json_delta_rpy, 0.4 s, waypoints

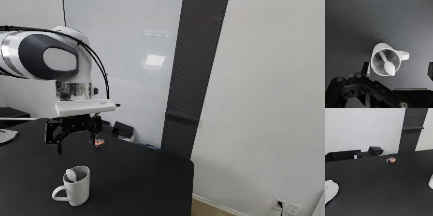R 470 -45 270, -8 -4 -100, -87 48 6, 88. Camera 175 -366 566, 93 19 -32, 24 -96 13

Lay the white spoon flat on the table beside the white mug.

{"arm": {"position": {"x": 15.0, "y": 37.2, "z": -97.7}, "rotation": {"roll": 2.3, "pitch": -4.9, "yaw": 29.4}}}
